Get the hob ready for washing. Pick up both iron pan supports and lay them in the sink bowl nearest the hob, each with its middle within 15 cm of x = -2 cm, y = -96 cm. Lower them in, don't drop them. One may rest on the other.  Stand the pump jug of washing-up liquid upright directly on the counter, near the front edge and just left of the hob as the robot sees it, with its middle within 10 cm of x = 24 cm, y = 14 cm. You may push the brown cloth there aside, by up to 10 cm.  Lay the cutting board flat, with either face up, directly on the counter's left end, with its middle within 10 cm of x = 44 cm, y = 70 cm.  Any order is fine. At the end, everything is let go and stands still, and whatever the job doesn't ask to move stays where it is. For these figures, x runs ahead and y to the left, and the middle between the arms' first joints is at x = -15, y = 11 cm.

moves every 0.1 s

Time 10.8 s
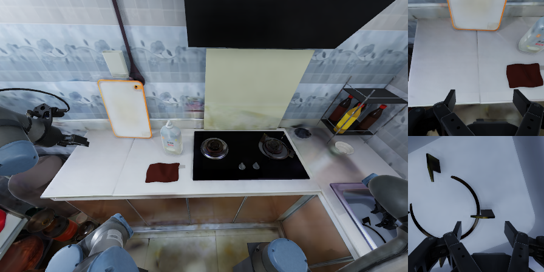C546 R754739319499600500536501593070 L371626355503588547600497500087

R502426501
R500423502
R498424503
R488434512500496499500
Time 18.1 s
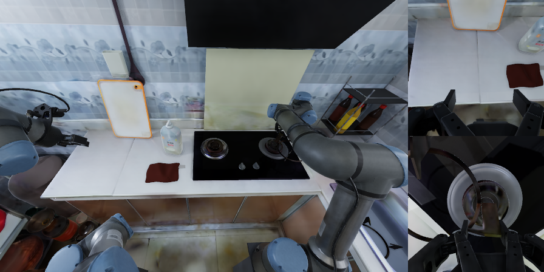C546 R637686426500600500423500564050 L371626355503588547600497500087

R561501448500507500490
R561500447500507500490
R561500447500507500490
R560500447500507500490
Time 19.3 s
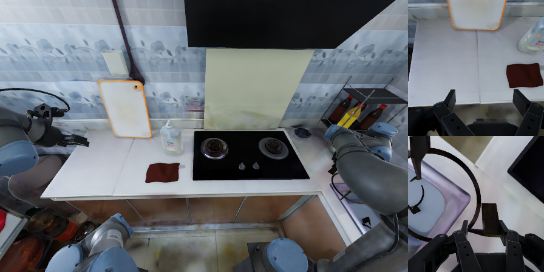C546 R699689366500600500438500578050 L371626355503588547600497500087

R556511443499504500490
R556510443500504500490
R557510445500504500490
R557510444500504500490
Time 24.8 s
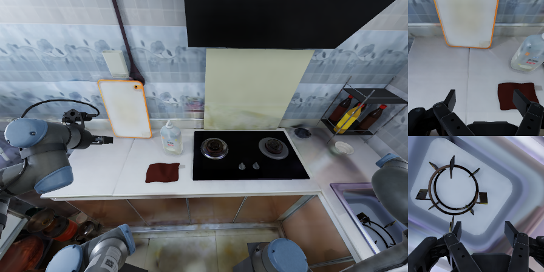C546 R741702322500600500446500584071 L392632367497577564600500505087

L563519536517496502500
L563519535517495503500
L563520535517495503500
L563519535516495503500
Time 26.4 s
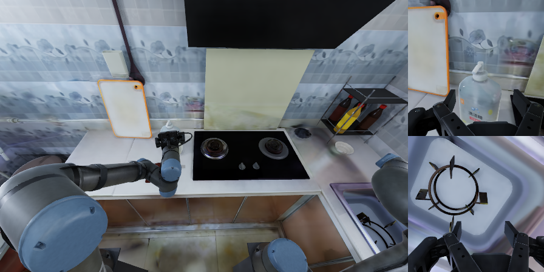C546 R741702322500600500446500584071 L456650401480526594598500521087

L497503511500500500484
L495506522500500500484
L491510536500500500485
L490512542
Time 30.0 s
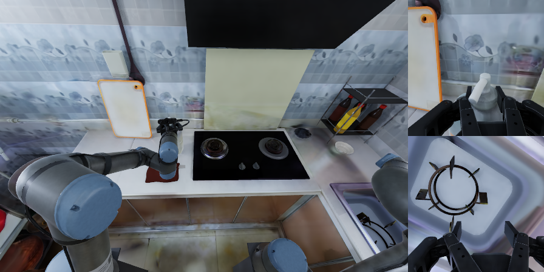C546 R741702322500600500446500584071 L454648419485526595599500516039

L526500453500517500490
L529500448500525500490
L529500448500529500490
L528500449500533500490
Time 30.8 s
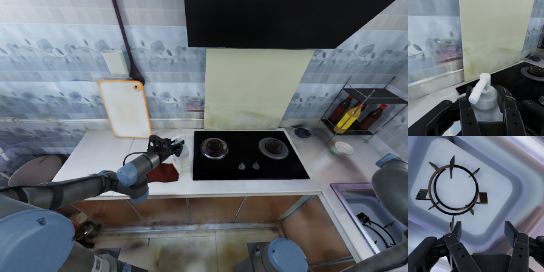C546 R741702322500600500446500584071 L474648382556526579582500442039

L526501450500536500490
L524504454500533500490
L521507459500530500490
L515514470500522500490
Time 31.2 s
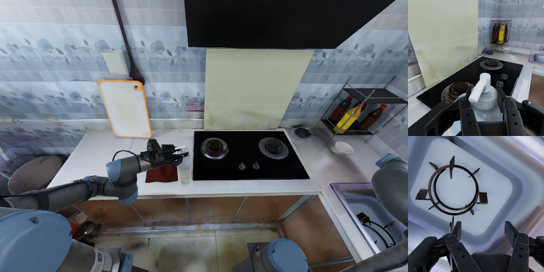C546 R741702322500600500446500584071 L482649366582525550552500415039

L510518478500515500490
L505521490499507500490
L502519495499503500490
L500514500
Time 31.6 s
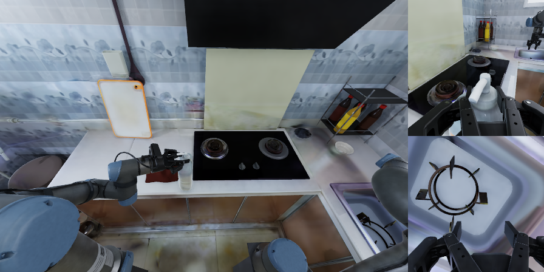C546 R741702322500600500446500584071 L483655362587525542544500410039

L500509500
L500504500500500500533
L500503500500500500533
L500503500499500500533
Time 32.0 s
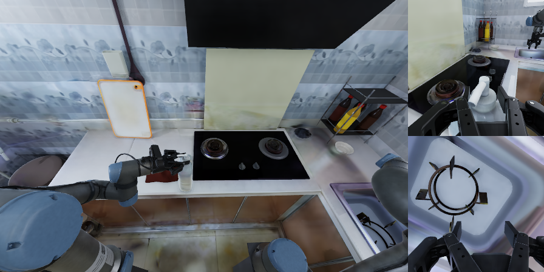C546 R741702322500600500446500584071 L483656362587525542544500410052

L500503500499500500526
L500502500499500500513
hold
hold
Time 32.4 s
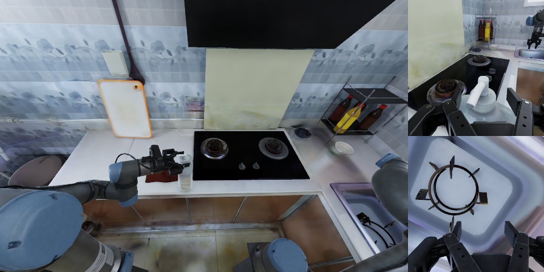C546 R741702322500600500446500584071 L483656362587525542544500410072

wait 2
L489496494
L478490489
L461482490500495501493
L453478496499490501493
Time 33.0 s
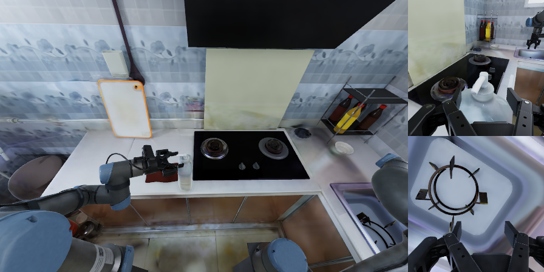C546 R741702322500600500446500584071 L474653359586526545546499411069

L444480514498479502493
L441483528497472503500
L439489544495464504500
L439491550495461504500
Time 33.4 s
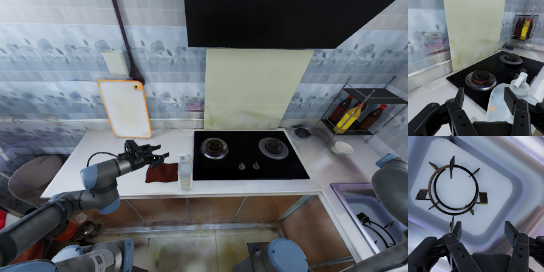C546 R741702322500600500446500584071 L453648371563532570575498434065

L440493556495459504500
L440494556495459504500
L447495559495459504500
L453496562496458504500
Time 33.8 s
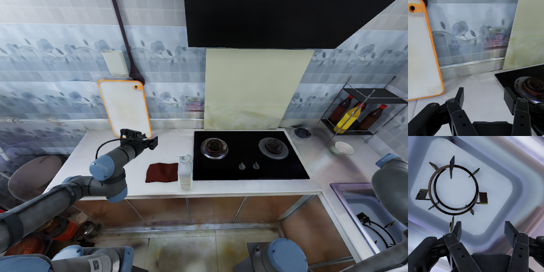C546 R741702322500600500446500584071 L433646392518540590598500481065

L465499568496458505500
L472502572496459505500
L480503576496459505500
L482504578496459505500
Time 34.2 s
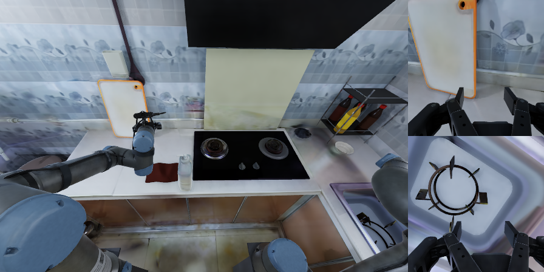C546 R741702322500600500446500584071 L423647419468544584594506532065

L484503578496458506500
L484504577496459506500
L486503570497463505500
L487503563498467505500
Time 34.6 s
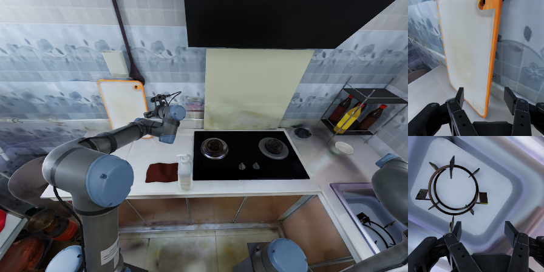C546 R741702322500600500446500584071 L418649446429544555567515573065

L491501544498476503500
L494500531499483503500
L497500513499493501500
L499500506500497501500
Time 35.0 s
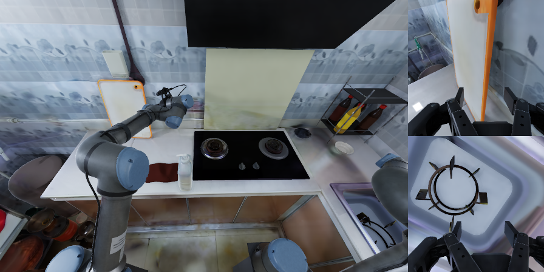C546 R741702322500600500446500584071 L416649456419542540551518584065

hold
hold
L499498500
L499498500
L499498500
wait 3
L490504505
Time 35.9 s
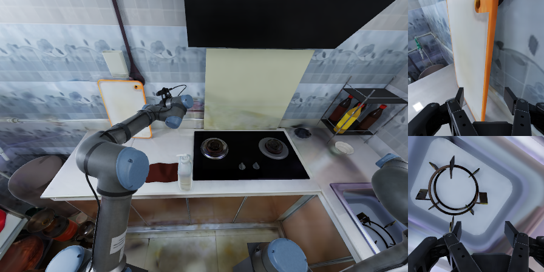C546 R741702322500600500446500584071 L416649456419542540551518584065

L480510509
L470517514
L468523515
L471520514
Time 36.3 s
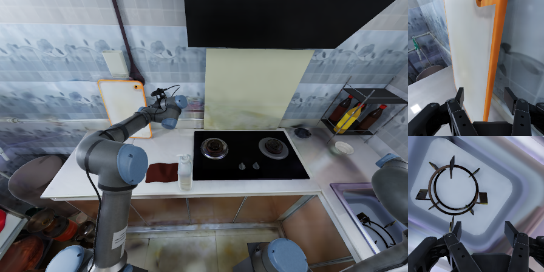C546 R741702322500600500446500584071 L406653461419542540551518584065

L476518511
L485513508
L490511505
L496506503500500500460
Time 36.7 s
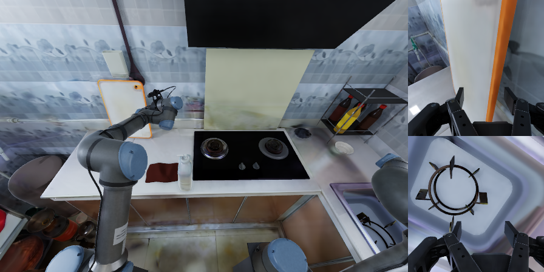C546 R741702322500600500446500584071 L400656464418542540551518584064

L499502501500500500460
L501502500500500500460
L501501500499500500460
L500500500500500500468
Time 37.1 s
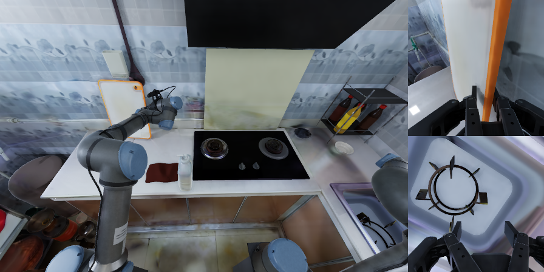C546 R741702322500600500446500584071 L400656464418542540550518584024

L501500500500500500475
L501500501500500499476
L501500500500500499476
L501501500
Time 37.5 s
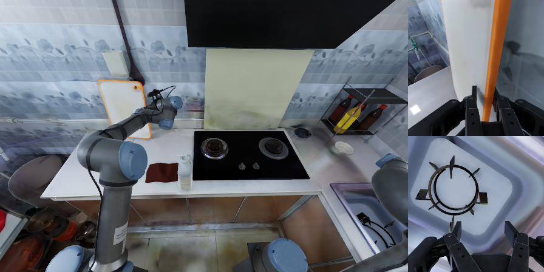C546 R741702322500600500446500584071 L400656464419543540550518584024

L498498492503501499490
L495495484505501497490
L490492470509501495490
L486490462512500494490
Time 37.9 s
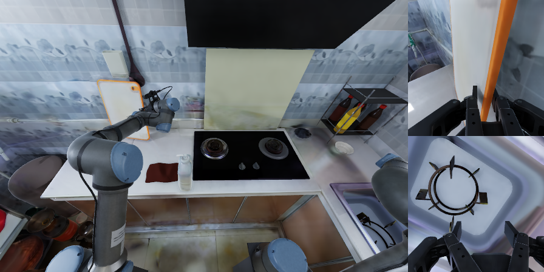C546 R741702322500600500446500584071 L398654457421543544552509585022

L483489451515498493478
L481489447516496493479
L478491444516494491480
L476492444515494490481
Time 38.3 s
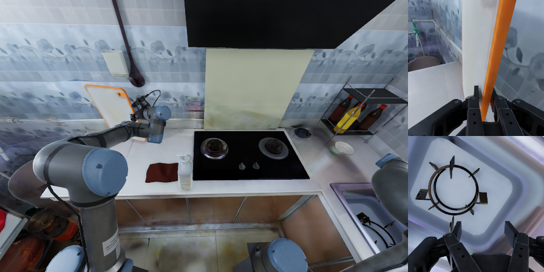C546 R741702322500600500446500584071 L390651438423541548547487587018

L475494449513493489482
L476495454511493490483
L482497468508495492485
L487498478506497494485
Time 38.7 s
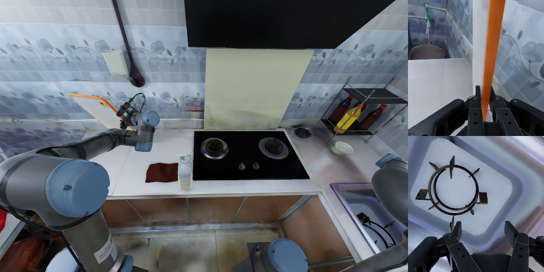C546 R741702322500600500446500584071 L382649423424544548538471588013

L494499491503499497486
L497500496501499499487
L500500500500500500487
hold
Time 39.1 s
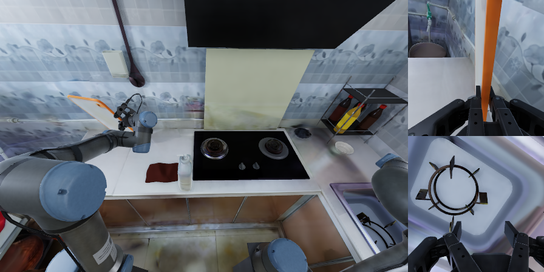C546 R741702322500600500446500584071 L381649422425545548537469587013

hold
L493501491502498497490
L485502481505496493490
L473504469509494488490
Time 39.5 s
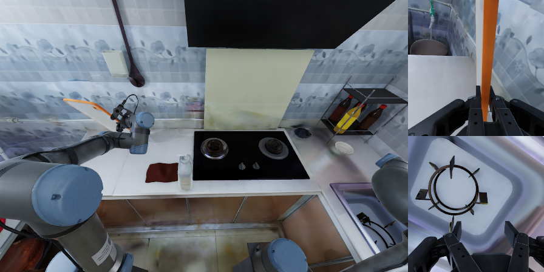C546 R741702322500600500446500584071 L377649418426547548533463587013

L467505465511493486490
L462510462515492484490
L460513462517491483490
L461520463520491482490
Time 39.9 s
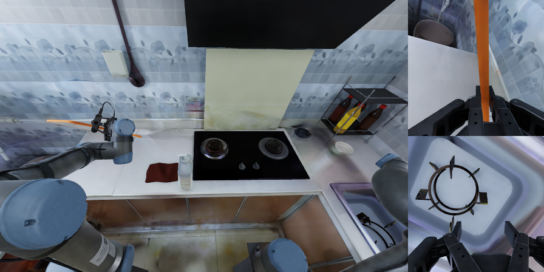C546 R741702322500600500446500584071 L364652405431553550514442580013

L463525464522491481490
L470533467524490482490
L474536469525489483490
L484542473525488485490
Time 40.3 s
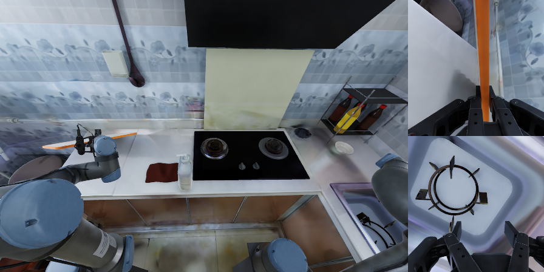C546 R741702322500600500446500584071 L353664393437552557490421560013

L489546475526488486490
L499550479526488487490
L504551481525488488490
L511551486519489487490
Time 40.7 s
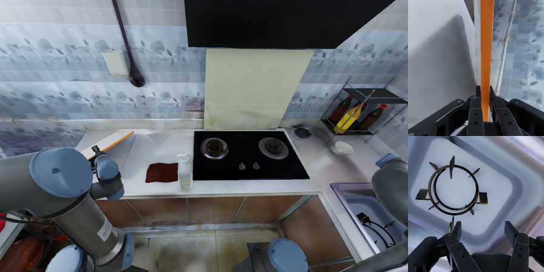C546 R741702322500600500446500584071 L352681385436544563468410529013

L514551488514491487490
L515547492506494486490
L514545493500497486490
L511539496496499487485
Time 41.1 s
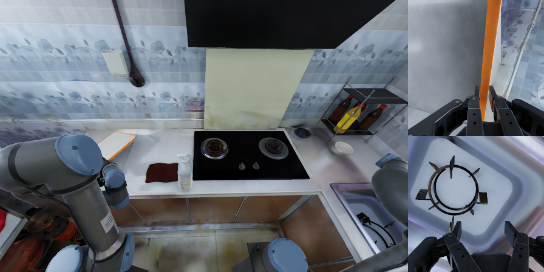C546 R741702322500600500446500584071 L357697382439550562451415520018

L508536497496500488483
L505528498497500492481
L503522498498500494479
L502514498498500498478
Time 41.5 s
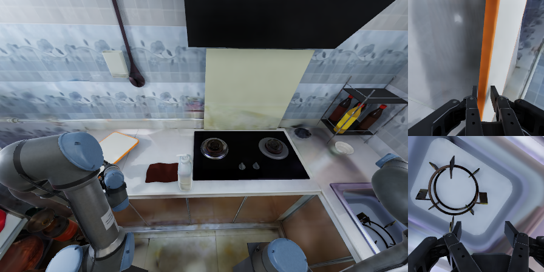C546 R741702322500600500446500584071 L359706382444557560444421523023

L501510499499500499477
L501506499499500500528
L501504500500500499528
L501503500500500499528
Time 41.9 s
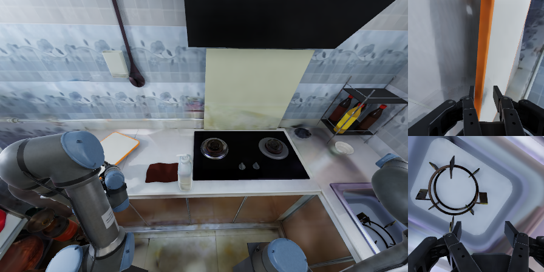C546 R741702322500600500446500584071 L359708382444558560443421523038

L501502500500500499520
L500501500500500500507
hold
hold
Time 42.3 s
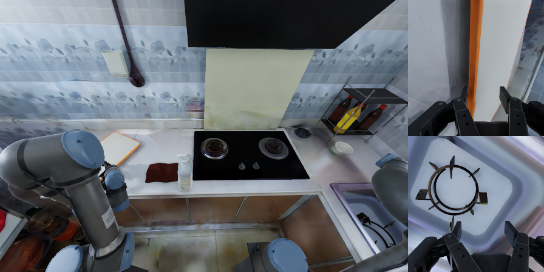C546 R741702322500600500446500584071 L359708382444558560443421523052

L505501496
L510500493
L518497489
L521494489
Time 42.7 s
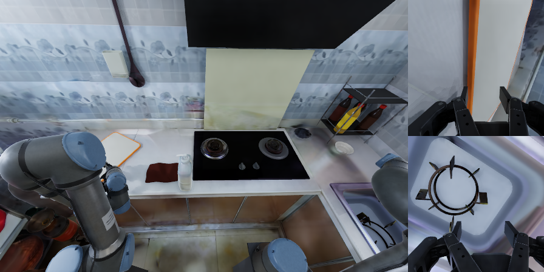C546 R741702322500600500446500584071 L363707379444558560443421523052

L522482488
L520472488
L517461490
L514459492
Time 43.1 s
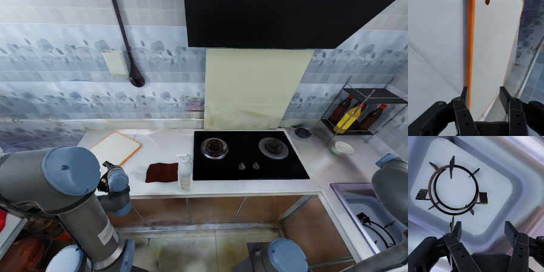C546 R741702322500600500446500584071 L369697375444558560443421523052

L509467495
L506475497
L503489499
L502494500
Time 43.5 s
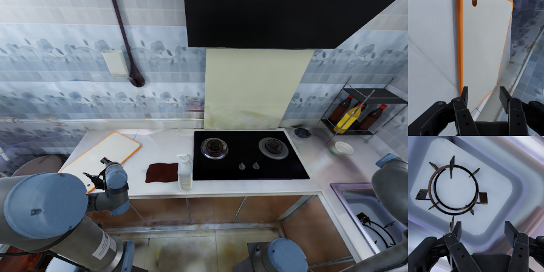C546 R741702322500600500446500584071 L371689373444558560443421523052

hold
hold
hold
hold
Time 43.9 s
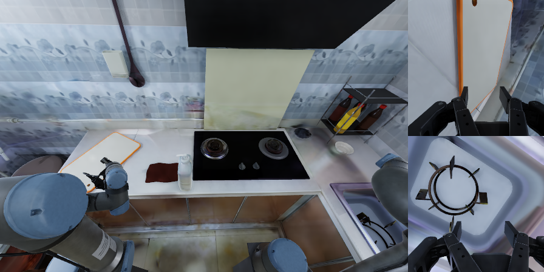C546 R741702322500600500446500584071 L372689374444558560443421523052

hold
hold
hold
hold
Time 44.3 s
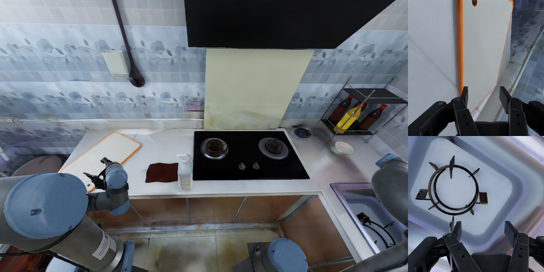C546 R741702322500600500446500584071 L372689374444558560443421523052

hold
hold
hold
hold
